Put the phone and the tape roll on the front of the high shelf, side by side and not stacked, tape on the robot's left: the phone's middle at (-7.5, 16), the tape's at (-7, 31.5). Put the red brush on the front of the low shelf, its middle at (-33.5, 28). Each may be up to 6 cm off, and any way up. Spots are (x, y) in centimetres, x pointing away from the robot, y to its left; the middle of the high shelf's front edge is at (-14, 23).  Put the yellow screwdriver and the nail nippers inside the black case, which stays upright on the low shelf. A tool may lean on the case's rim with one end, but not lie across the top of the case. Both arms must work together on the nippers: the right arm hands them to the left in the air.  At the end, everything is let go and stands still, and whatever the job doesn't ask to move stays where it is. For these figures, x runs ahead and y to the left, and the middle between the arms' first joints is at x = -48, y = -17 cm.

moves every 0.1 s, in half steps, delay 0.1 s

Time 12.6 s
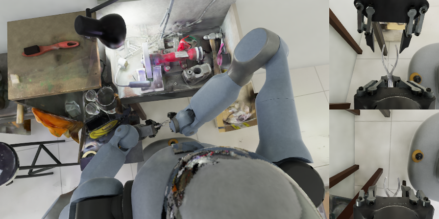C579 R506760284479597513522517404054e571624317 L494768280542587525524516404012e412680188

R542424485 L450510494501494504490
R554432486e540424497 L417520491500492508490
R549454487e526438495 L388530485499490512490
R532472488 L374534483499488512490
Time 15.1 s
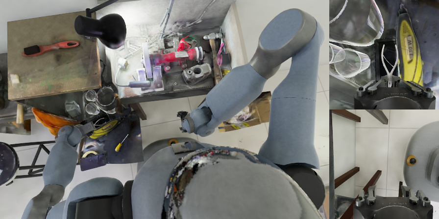C579 R517744282479597512522516404054e579607317 L391797284498596527541525412012e402671191

hold
hold
L499510510
L498522520
L498538522
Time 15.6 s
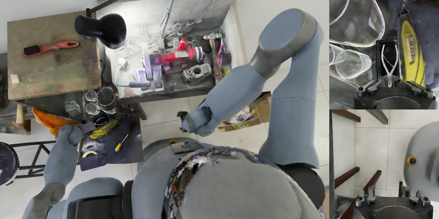C579 R517744282479597512522516404054e579607317 L391798285498596527541525412012e403673192

L495550517
L494546507
L494540500
L494522498499498502514
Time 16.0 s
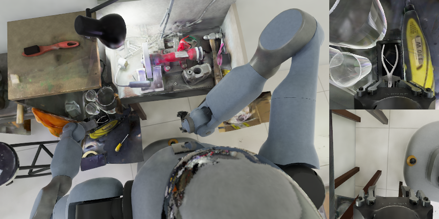C579 R517744282479597512522516404054e579607317 L391807289498596527541525412012e406678198

L499510498499498502510
L498502499500498500508
hold
hold
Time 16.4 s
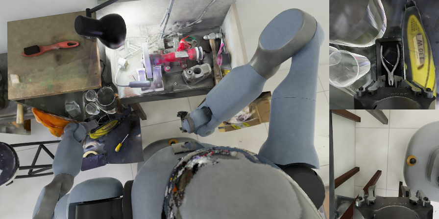C579 R517744282479597512522516404054e579607317 L391809289497596527542526413021e407679199

hold
L499486496
L500474494
L506444479
L517422469
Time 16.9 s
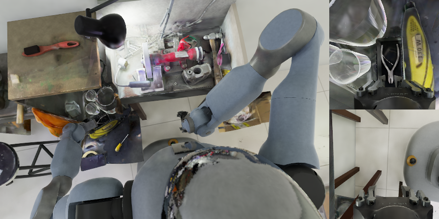C579 R517744282479597512522516404054e579607317 L391805287497596527543525413021e405677196

L543426452499496498508
L568440442498490493508
L596486425494476484510
L603520423493464479506
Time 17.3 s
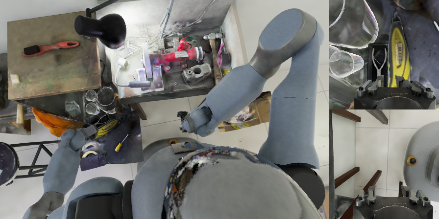C579 R517744282479597512522516404054e579607317 L399793277498597525550522416028e404669183

L609540417492460477507
L601540416492460477505
L584534430493464479506
L572530437492468483500
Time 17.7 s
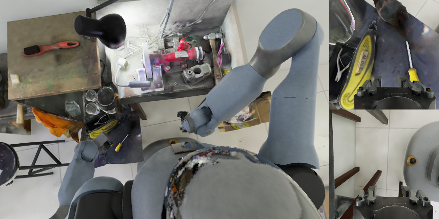C579 R517744282479597512522516404054e579607317 L420800261508598520574508433036e415673172

L547518459494478490500
L531512471496486493500e539510480
L511504491499494498500e524506490
L504502495
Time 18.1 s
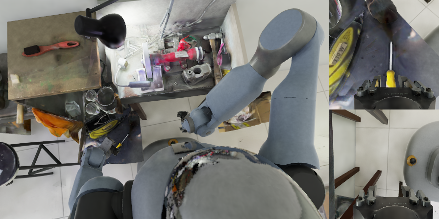C579 R517744282479597512522516404054e579607317 L429804254512597519583500444038e424675167

L497500495
L499500496
L499500498
hold
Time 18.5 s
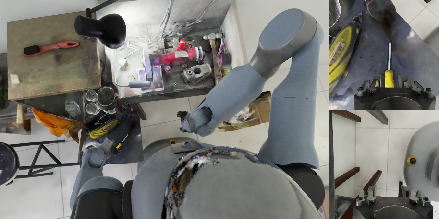C579 R517744282479597512522516404054e579607317 L429804253512598518583500444038e425676167

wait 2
L500516500
L500532500
L504542499
L504544499501498498500
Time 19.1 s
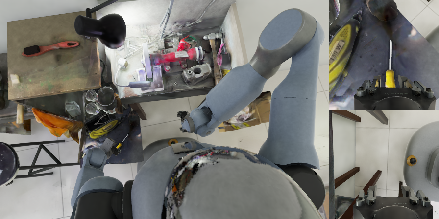C579 R517744282479597512522516404054e579607317 L429807254512598519583500444038e426677168

L502528499501498498462
L501514496498498499462
L501504502500500500473
L501502502500500500479
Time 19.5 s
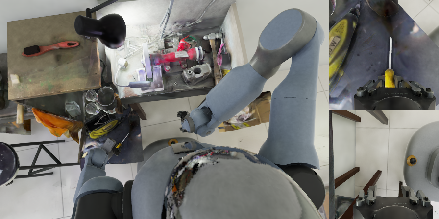C579 R517744282479597512522516404054e579607317 L429812253512598519583500445023e427679170

L502502501500500500479
L502502501500500500479
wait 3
L502486501
L502472501499502502490
L499432502501508502490
L497400503503510505490
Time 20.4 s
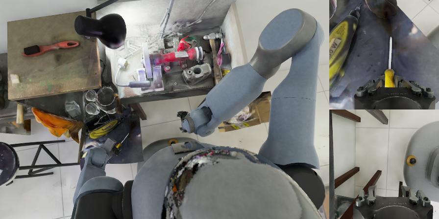C579 R517744282479597512522516404054e579607317 L429808253512598518583500444023e425677169

L474402526506516510490
L458418544505522512490
L416454568506528516490
L395482583505530518490e446504559
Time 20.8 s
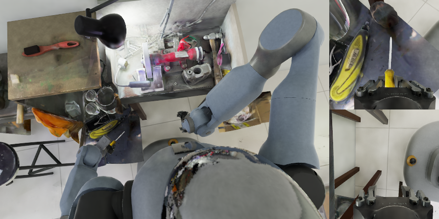C579 R517744282479597512522516404054e579607317 L422792258507598519575508434023e416670168

L379500588505530520490e453512572
L380504585505530520490
L394518574503528518490
L412532562502524515490
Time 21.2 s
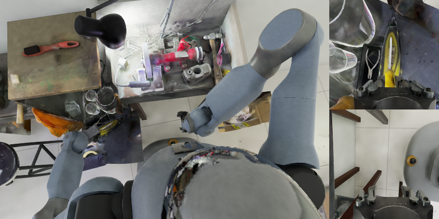C579 R517744282479597512522516404054e579607317 L399791276498597523556520420023e407671181

L443534538501516511490
L462528523500508506490
L485516508
L493504502
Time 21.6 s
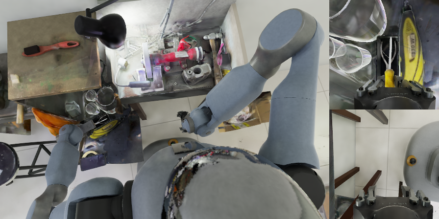C579 R517744282479597512522516404054e579607317 L389797283494597524546524414023e404674190

hold
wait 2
L498510506
L497522512
L496538513
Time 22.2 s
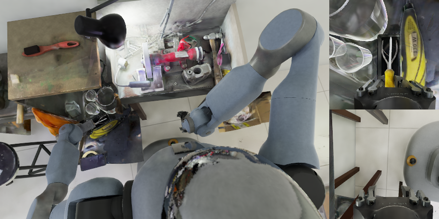C579 R517744282479597512522516404054e579607317 L389799284494597524545524414023e405675192

L494546513
L496542507
L497534503
L498520501499500502514
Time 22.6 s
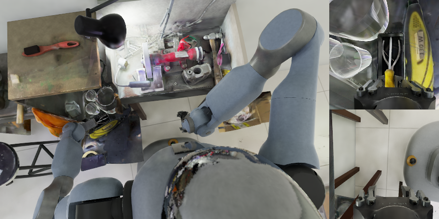C579 R517744282479597512522516404054e579607317 L388807287494597524545524414023e407679197

L498508499500500500508
L500500500500500500506
hold
hold
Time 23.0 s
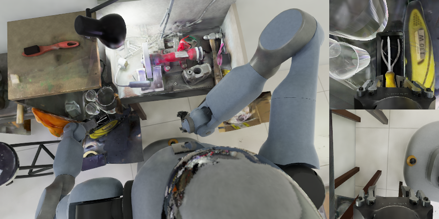C579 R517744282479597512522516404054e579607317 L388808287494597524545524414030e408680198

hold
L501486498
L502472494
L512438479
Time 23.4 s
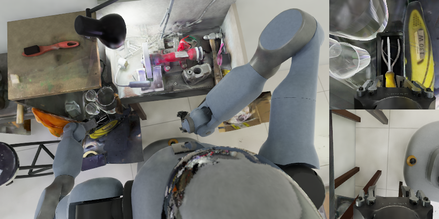C579 R517744282479597512522516404054e579607317 L388807286493597524545524414030e407679196

L526410466
L531424436497508497515
L531450411493512496515
L515494375487516496528
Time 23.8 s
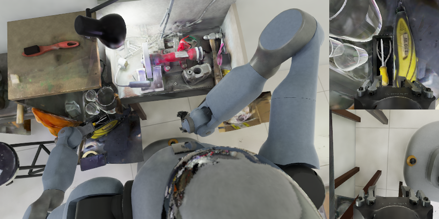C579 R517744282479597512522516404054e579607317 L391793276494597522544523413038e402669186

L503518364483520495520
L492530352481520495530
L488530353481518495520
L487528363481516495525
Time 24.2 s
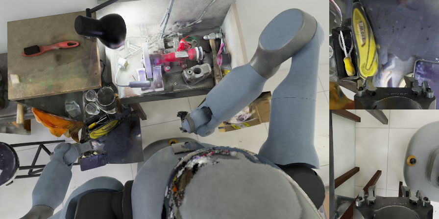C579 R517744282479597512522516404054e579607317 L392796250501599512532511406070e398657177

L488526380482514497516
L491518416488510499514
L496512443492506498507
L495506474
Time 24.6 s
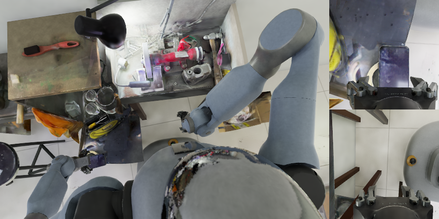C579 R517744282479597512522516404054e579607317 L391800230504600502523501403092e397652175

L496504486
L499500496
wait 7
L498518499
L497534497
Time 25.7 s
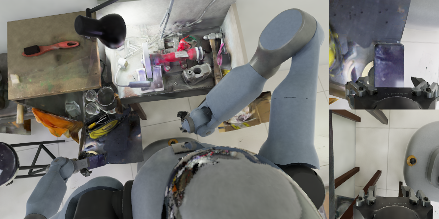C579 R517744282479597512522516404054e579607317 L390801228504600501522500403094e397653175

L497542497
L494540498499496502500
L494524500501498502460
L496510501500498500460
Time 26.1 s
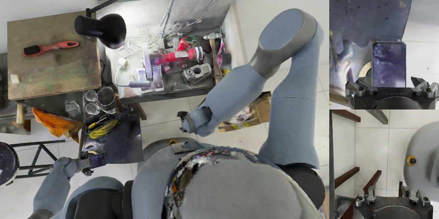C579 R517744282479597512522516404054e579607317 L390808227504600501523500403090e399658176

L498502501500500500460
L498502499500500500460
L498502499500500500460
L498502499500500500460
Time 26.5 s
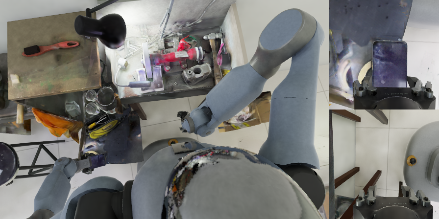C579 R517744282479597512522516404054e579607317 L389808227504600501523500403076e399658176

L499488498
L499474496
L504438501
L511412505501502498490
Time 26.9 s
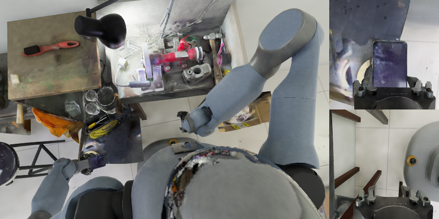C579 R517744282479597512522516404054e579607317 L389804226504600500524499403076e398654176

L539398532500510492490
L562398553499516487490
L576398576500520485490
L578398576498520485490
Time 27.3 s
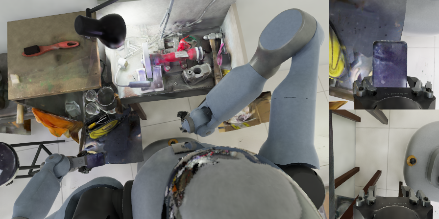C579 R517744282479597512522516404054e579607317 L396785232510600499517497402076e391640176

L582398577499520483490
L580398577499522483490
L578398576498522485490
L576398576500520485490
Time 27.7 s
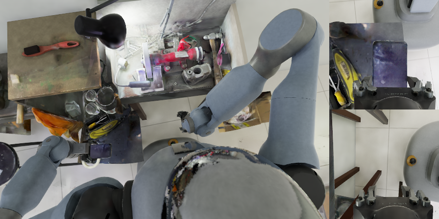C579 R517744282479597512522516404054e579607317 L412764246521598493503493400076e385632184

L574394575502518486490
L574392569501518488490
L573390564502516492490
L570388559504514493490
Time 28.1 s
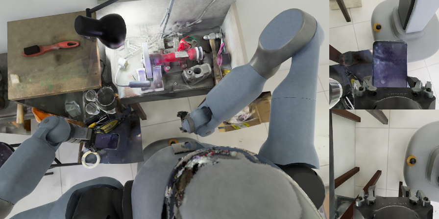C579 R517744282479597512522516404054e579607317 L426743259529595489490491401076e381627192

L570384553505514495490
L569382551505512497490e487462546
L571380543506510500490e487460546
L565380535508510502490
